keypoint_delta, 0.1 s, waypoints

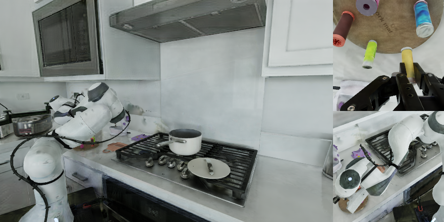R -640 376 1236, 19 83 52, -97 8 23, 14. Camera 465, 0 17 99, 100 1 0

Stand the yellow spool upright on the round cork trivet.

R499513500493488517521485512
